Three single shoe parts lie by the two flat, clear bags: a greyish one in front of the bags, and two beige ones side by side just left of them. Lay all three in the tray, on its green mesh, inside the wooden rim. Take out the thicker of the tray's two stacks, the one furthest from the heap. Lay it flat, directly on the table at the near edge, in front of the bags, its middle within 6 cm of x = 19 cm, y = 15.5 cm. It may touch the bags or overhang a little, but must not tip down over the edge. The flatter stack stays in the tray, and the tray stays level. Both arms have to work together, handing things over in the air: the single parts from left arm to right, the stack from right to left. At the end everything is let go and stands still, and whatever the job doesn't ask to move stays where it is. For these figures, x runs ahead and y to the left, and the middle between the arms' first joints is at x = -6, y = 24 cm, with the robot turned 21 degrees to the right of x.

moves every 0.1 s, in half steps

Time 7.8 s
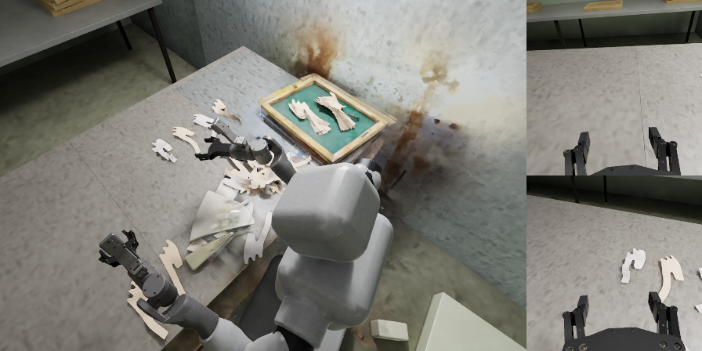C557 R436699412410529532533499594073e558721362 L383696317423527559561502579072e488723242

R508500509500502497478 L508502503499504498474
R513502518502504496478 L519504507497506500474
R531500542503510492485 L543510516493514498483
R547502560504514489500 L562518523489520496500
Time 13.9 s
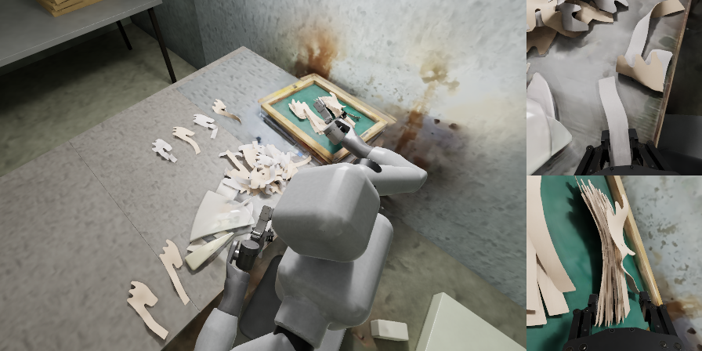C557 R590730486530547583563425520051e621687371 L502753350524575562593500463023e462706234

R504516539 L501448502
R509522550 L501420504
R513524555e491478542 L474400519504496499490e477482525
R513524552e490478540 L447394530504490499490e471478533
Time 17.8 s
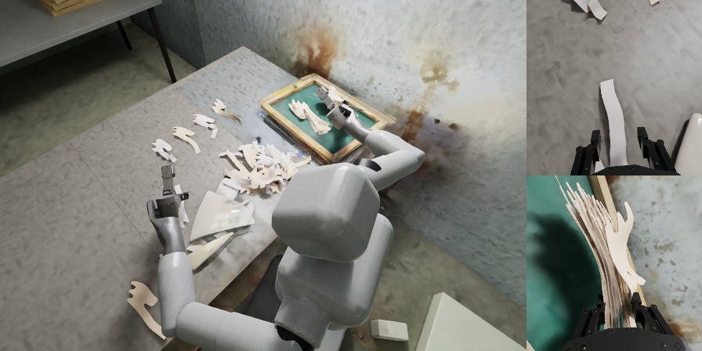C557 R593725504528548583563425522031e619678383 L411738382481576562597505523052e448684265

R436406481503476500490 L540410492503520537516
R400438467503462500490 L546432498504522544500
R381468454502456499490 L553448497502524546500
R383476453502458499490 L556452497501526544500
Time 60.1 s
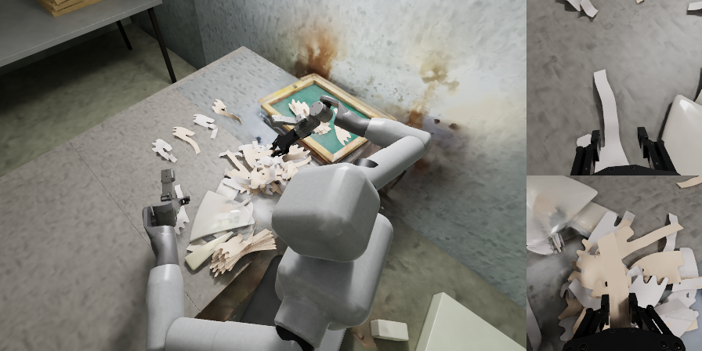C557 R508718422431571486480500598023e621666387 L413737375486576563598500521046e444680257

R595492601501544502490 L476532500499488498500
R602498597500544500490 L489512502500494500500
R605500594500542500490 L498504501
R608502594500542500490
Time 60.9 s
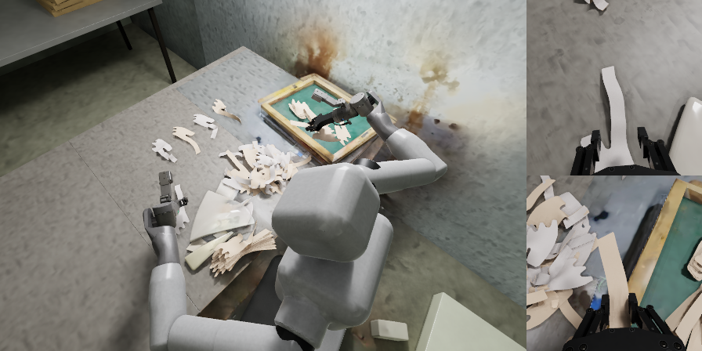C557 R549719460435571528539499592022e628674370 L411740375484576562597500525046e444681258

R611502586501542502490
R614504584501542502490
R614504584500544500490
R615504581498544501490
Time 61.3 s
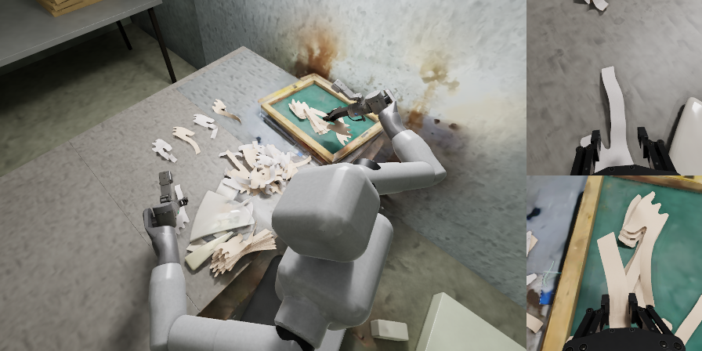C557 R572720477446571546564499577022e628676369 L411740375484576563597500525046e444681258

R615504578500542503490
R615506578501542502490
R616506577501544502490
R611506573501542502490
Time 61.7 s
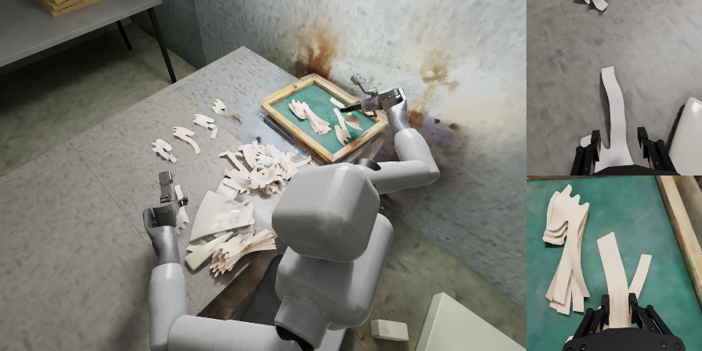C557 R596722493463571560584499554022e626678372 L411740375484576563597500525046e444681258

R608506570500540503490
R589506558500534503490 Le496490501
R573504548501528502490e478510532 Le496488501
R546502532501518502490e481510524 L496500498
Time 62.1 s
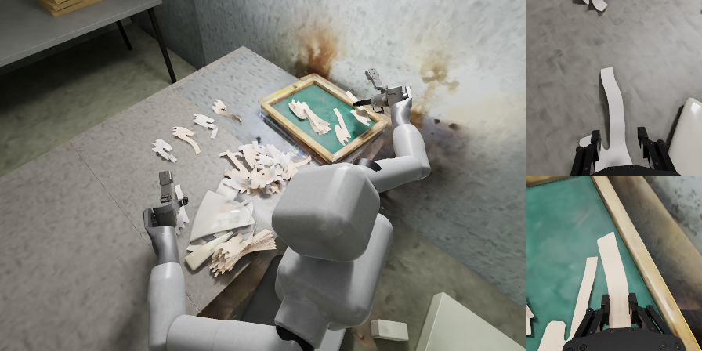C557 R613723503476570567594499534022e622679378 L411740376484576563597500525046e444680258

R527498522500512503490
R512498511500506500490
R504498505
hold
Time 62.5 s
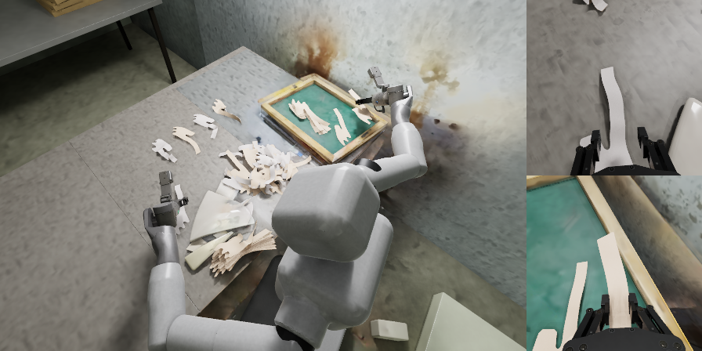C557 R616723505479570568595499531022e621679380 L411740376484576563597500524046e444680258

hold
hold
hold
R498508504 L497504505
R498514507 L495510510
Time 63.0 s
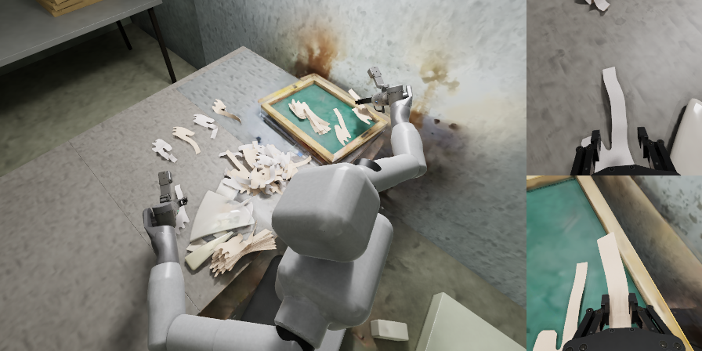C557 R616724506479570568595499531022e620680381 L410740376484576563597500525046e444680259

R493534517 L495520525503500500500
R488546526 L493530535506500500500
R485564526 L493542535506500500500
R487574525 L493550532504500502500
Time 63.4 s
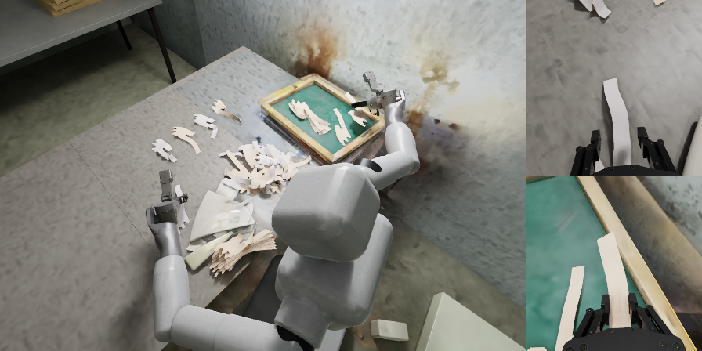C557 R614734510479570568595498531022e616681385 L408746383483573566597500525046e446681265

R492572512 L497546518
R495560504 L502538506
R499542498 L503530500
R499528498 L504524502
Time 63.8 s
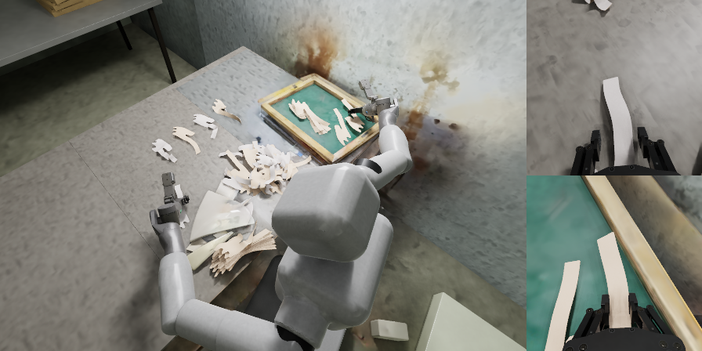C557 R613744512479570568595499531022e613683388 L408752384482573566597500525046e448683268

R500514500498500501514 L506514500499502498460
R502508499498500501514 L503506500499502498460
R500500500500500500512 L503502500500502500466
L503500500500500500478
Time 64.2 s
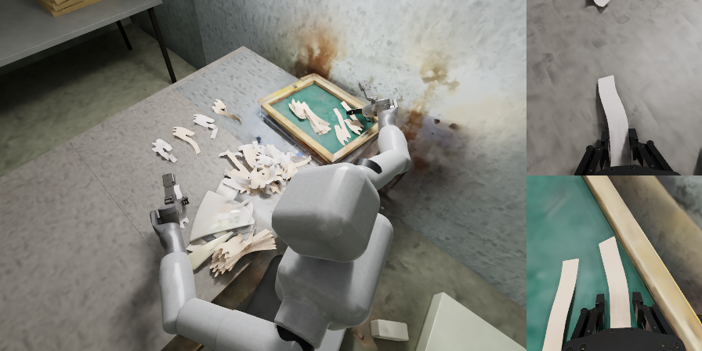C557 R613745512479570568595499531035e612684388 L408753384483573566597500525023e449684269

L503500500500500500478
L503502500500500500478
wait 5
R500490500 L500490500
R500478500 L500480500
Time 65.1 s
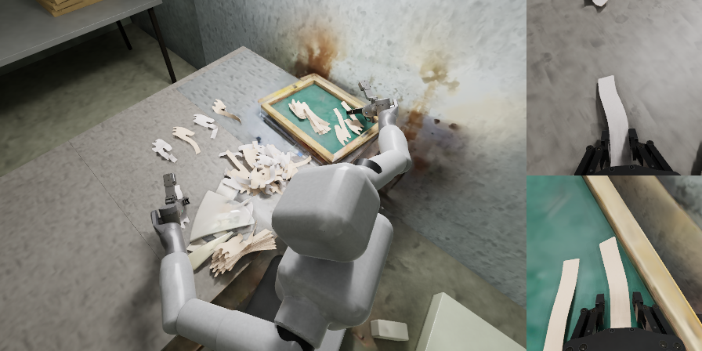C557 R613744511479571568595499530035e613683388 L409753384483574566597500525023e448683268

R498448501 L498452501
R497424500 L497430503
R465412480503486500500 L501398504501502502490
R436412460503474500500 L505380503501504502490
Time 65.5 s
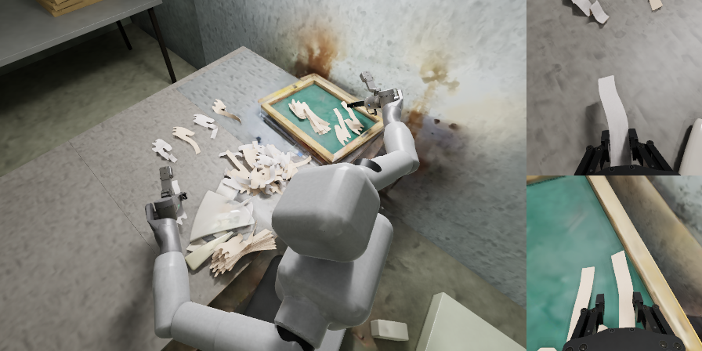C557 R608730508474570566593500536035e617680384 L409739384484574565597500524023e445679266

R412436438502464499516 L534394505501524502490
R395454427502456499516 L564422503501540502490
R390468418499454498510 L578456496498546501490e486466483
R391470420500456497500 L581474493498548501490
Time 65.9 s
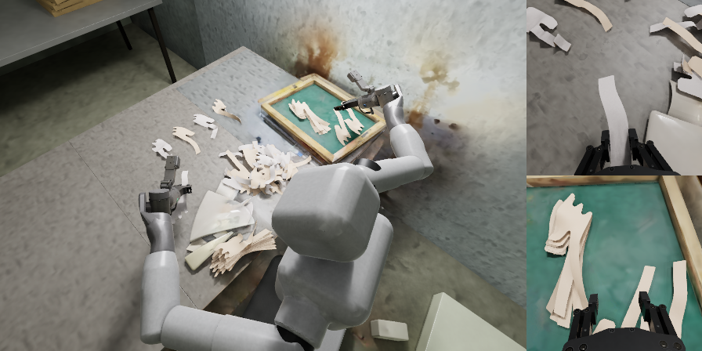C557 R587721494456570556579500562050e624678377 L423725384503574567600500497023e442670263

R391472420502456499500 L586484492498550501490
R388472417500454500500 L583484489497550503490
R391474414500454500500 L582484488497550503490
R391476414502456499500 L580484486498548501490
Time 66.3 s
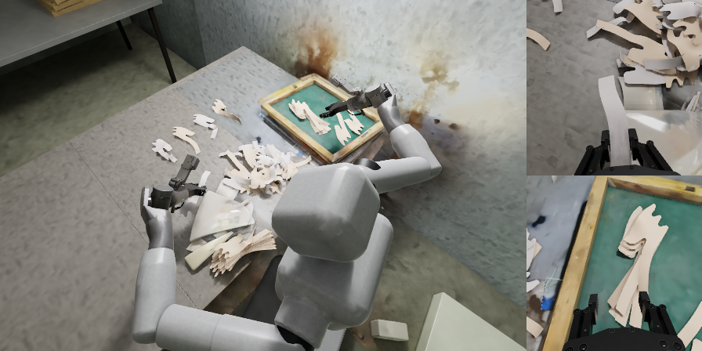C557 R565715476440570539555500583050e626675374 L440722381526575561592500462023e441664263

R395478411502456499500e502496499 L582484485498550501490
R392480408500454500500 L582484482498550501490
R393480407500454500500 L577484482498546501490e505488522
R392482406500454500500 L571486481498544501490e507490523
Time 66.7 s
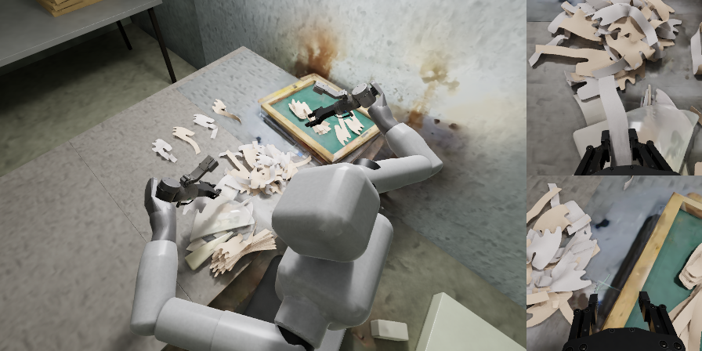C557 R544711458431570519527500596050e626673375 L457720377545575548573499432023e441660266

R394484401500454500500 L559486486500538500490
R394486399500454500500 L545490488500532503490
R397488396500454500500 L528494492498520501490
R399490395500452500500 L517496496498512501490
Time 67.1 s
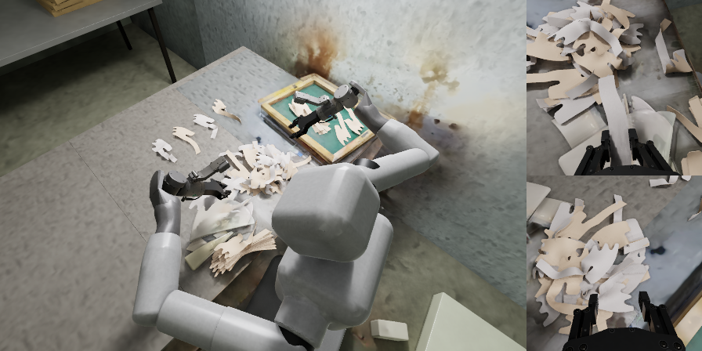C557 R523709438429570497495500600050e624670381 L466718375553576538559499419023e442659270

R400490393500452500500 L506498498
R403490394500452500500e467466560
R406492391500452500500e460462564 Le500480503
R410498390502452499500 Le500478503
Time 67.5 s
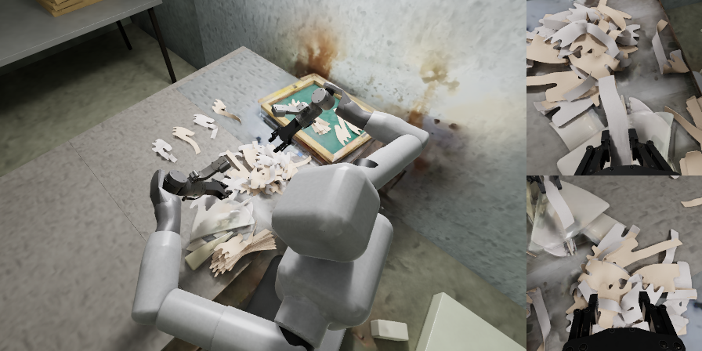C557 R504707416433570474463500593050e617664392 L467718374554576537558499418023e442657271

R413500390500452500500
R414498392500452500500
R429500408502460499500
R444500426502468499500
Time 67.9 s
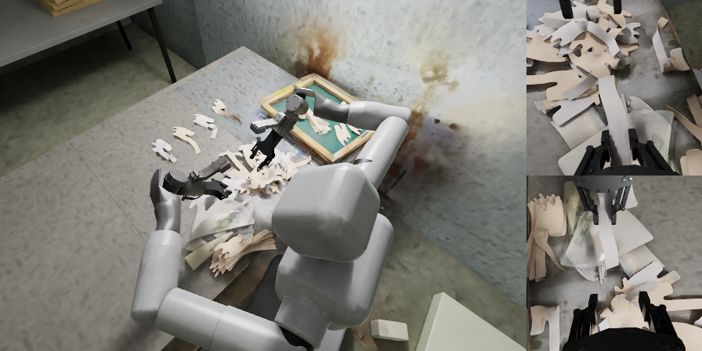C557 R488706396444569455438500578050e604655405 L467718374553576537557499418023e442656271

R464500452500478500500
R478502471502486499500 Le501482502
R490502488 Le501482502
R498502494 L496502498
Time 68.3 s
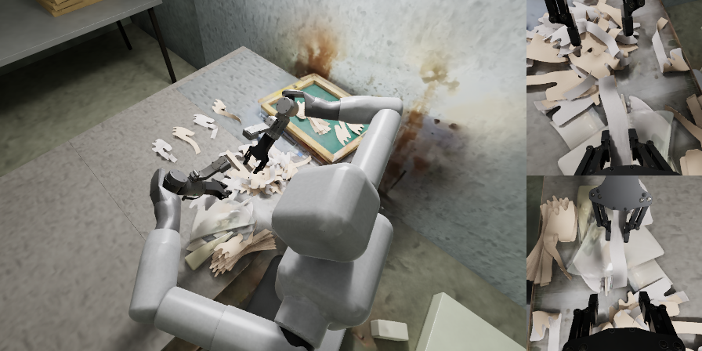C557 R484706391448570451431499573050e598651409 L467718374553576537557499418023e442654271

hold
hold
hold
hold
hold
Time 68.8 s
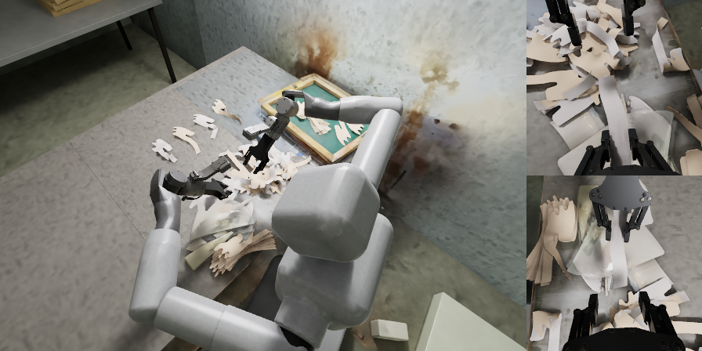C557 R484706391448570451431500573050e597651409 L467718374553576537557499418023e442654271

hold
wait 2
R490506495
R484512490
R470528481
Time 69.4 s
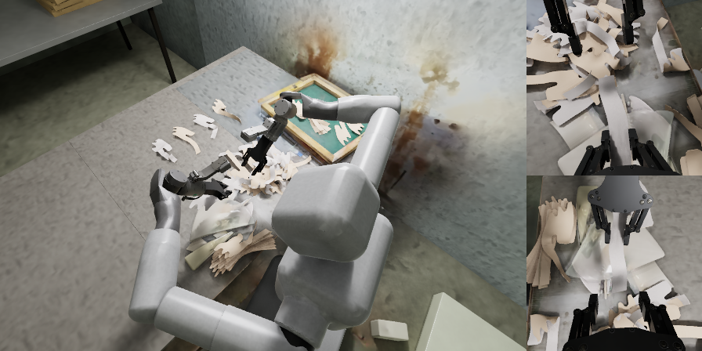C557 R482708390448570451431499573050e595649410 L467718374553576537557499418023e442654271

R458542473
R464550470
R472552474
R484542482
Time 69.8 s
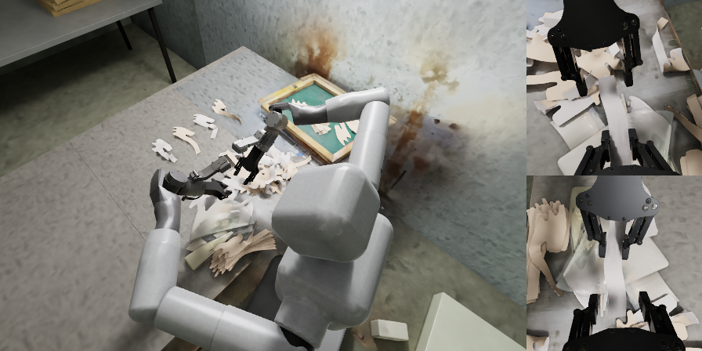C557 R475717385448570451431499572050e587646413 L467718374553576537557499418023e442654271

R491532487
R496516495499502498460
R499506498500500500460
R498500501500500500462
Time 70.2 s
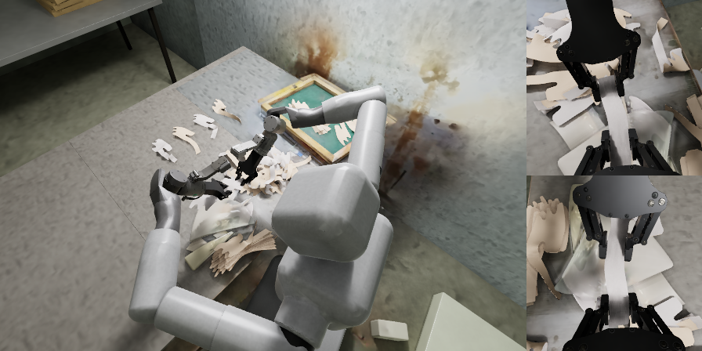C557 R474720383448570451431500573024e584645414 L467718374553576537557499418023e442654271

R500500500500500500477
R500500500500500500478
R500500500500500500478
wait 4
L500500500500500500516
L500500500500500500516
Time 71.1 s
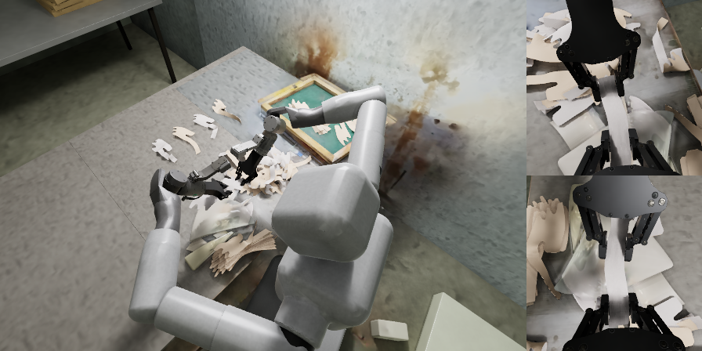C557 R474720383448570451431500573023e584645414 L467718374553576537558499418029e442654271

L500500500500500500514
hold
hold
hold
hold
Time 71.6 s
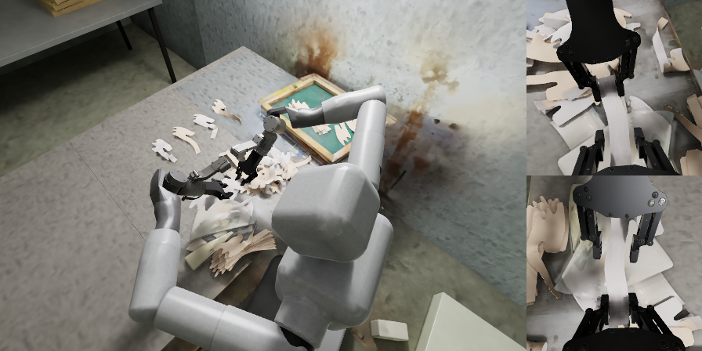C557 R474720383448570451431500573023e584645414 L467718374553576537558499418037e442653271

L496490498500500500535
L493482495500500500535
L484460490500500500524
L477442486500500500506
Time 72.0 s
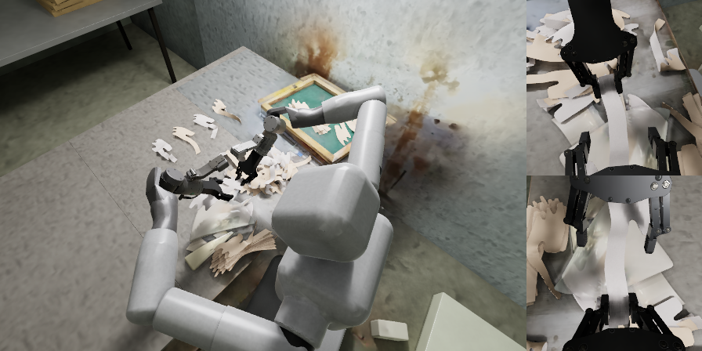C557 R474720383448570451431500573023e585646413 L465713373554576536557499418071e442651269

R506500510500504500490 L462420475502490499500
R511498519500508500490 L453406464503482497500
R527496543500518500490 L445418452506468498500
R539494561500526500490 L446436446506456498500
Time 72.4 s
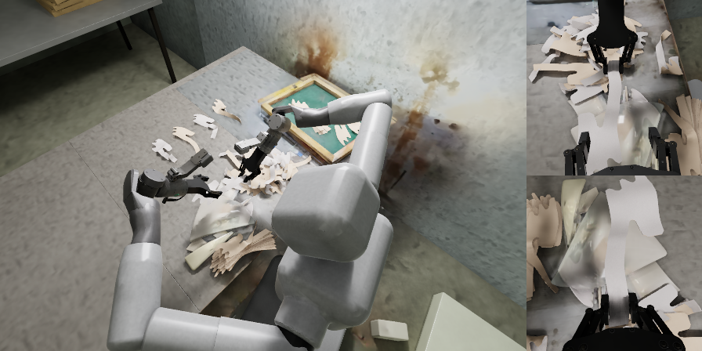C557 R478720389444570456438500578023e591648411 L455697365547574547571499430072e439645256

R556492586498538501490 L445468439506454498500e492494383
R565488603500544503490 L449486441507458496500
R571486613500548503490 L459508446505466496500
R574486613500548503490 L468518457503472497500
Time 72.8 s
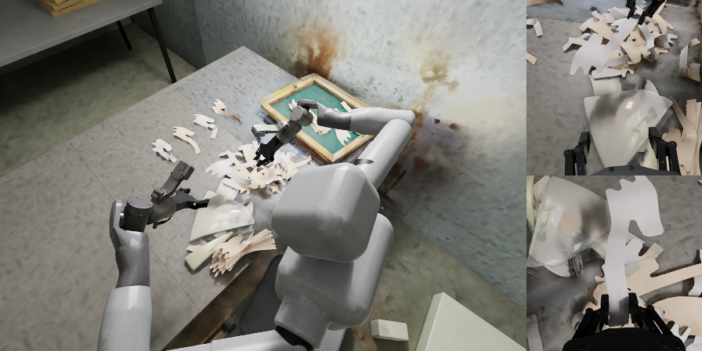C557 R491719410434571475465500593023e610658400 L444695355533571562588500453072e439646236

R580488614501548502490e569562424 L484516472502482499500
R584490613501548502490e556558428 L490510482500488497500
R583488611501550504490 L496504493
R587492613500548503490 L499502496
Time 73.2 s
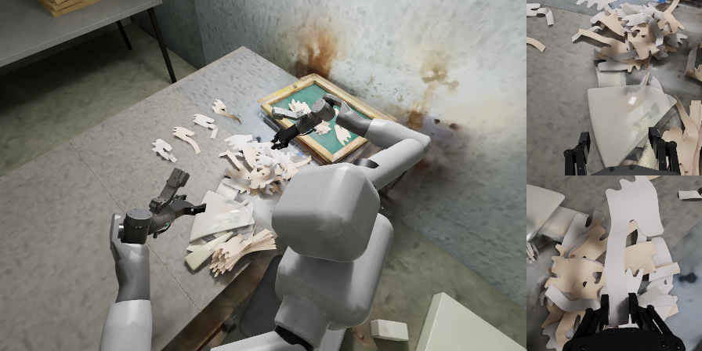C557 R508718433429570498497500600023e621668387 L442697352529571564591499460072e440648231

R591496612501548502490
R595500611501548502490
R599502605500548500490
R600502604500548500490
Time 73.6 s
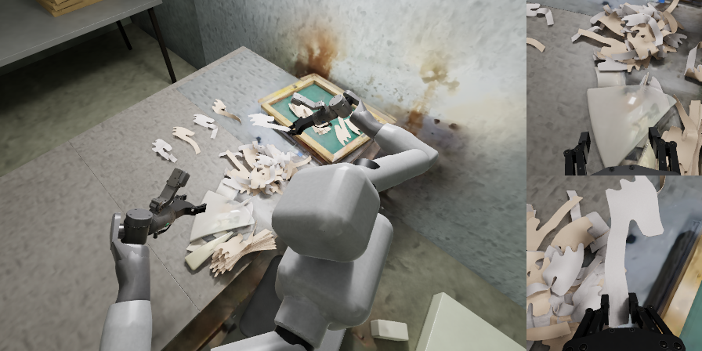C557 R528719454433571522531500595023e624673379 L442697352529571564591499460072e440648231

R599498602501546502490e502534475
R600500601501546502490e496536480
R602500600503548503490
R602502597501548502490
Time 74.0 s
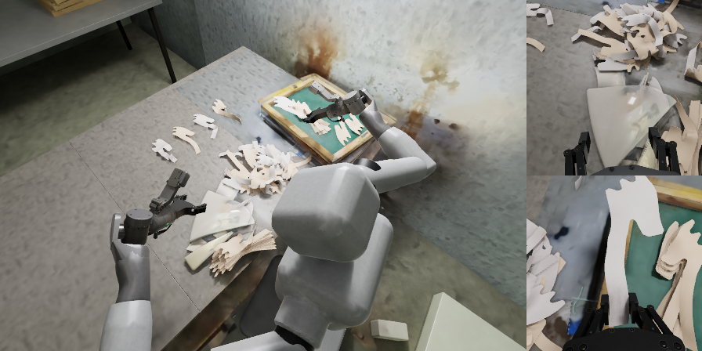C557 R549720475444571543560498580023e624678375 L442697352529571565592499460072e440648231

R604504593500548503490
R605504591500546503490
R605508589501546502490
R603508586501546502490
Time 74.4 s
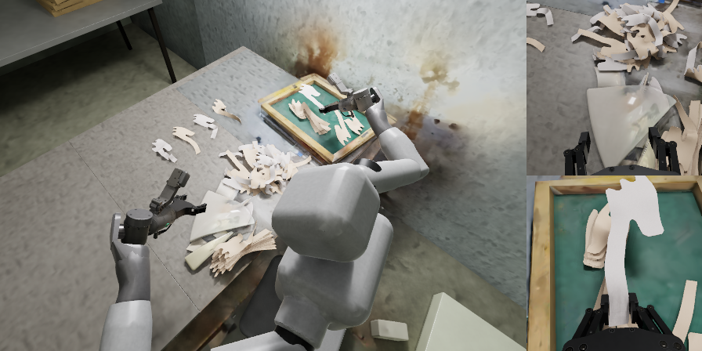C557 R571722493462571560583498555023e621683377 L442697352529571565592499460072e440648231

R581504573501538504490
R567504559500530503490
R541502538501520502490
R524500524501512502490
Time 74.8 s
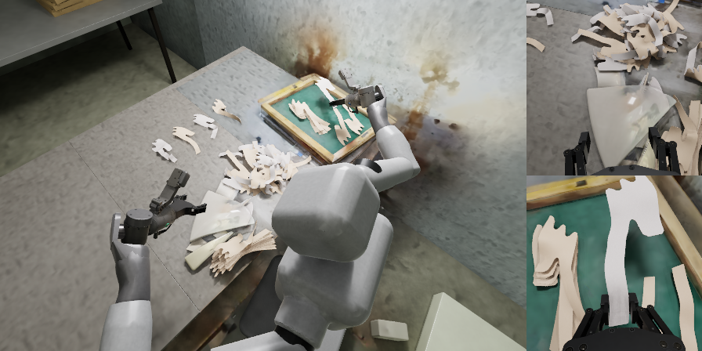C557 R584723503473570566592499539023e617685381 L442697352529571565592499460072e440648231

R508500512e501492507
R502500506e504490505
hold
hold
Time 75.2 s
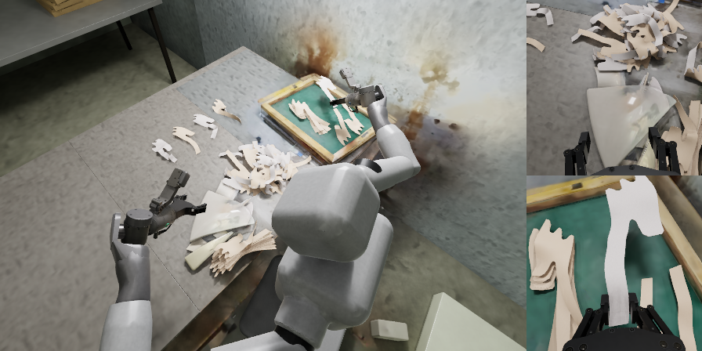C557 R584723504474570567593499537023e617684382 L442697352529571565592499460072e440648231

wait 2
R498506504
R497514508497500500490
R490532519493500498490
R482542528493500498490
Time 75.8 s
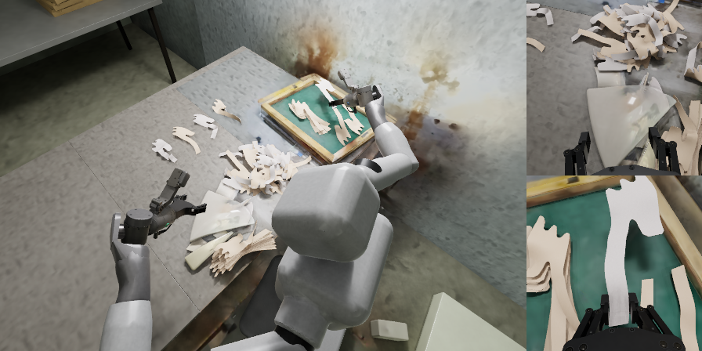C557 R583728507475572565593499537023e615683385 L442697352529571565592499460072e440648231

R479560528493500498490
R483572526493500498490
R490568513
R494556505
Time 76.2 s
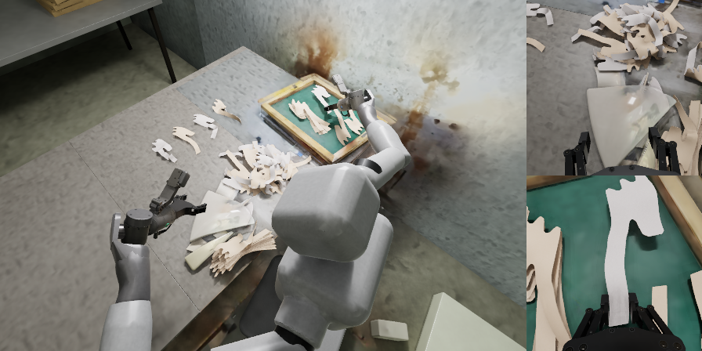C557 R581740511476574562593499537023e611683390 L442697352529571565592499460072e440648231

R497540500
R496528498
R497514500500500500514
R497506500500500500513
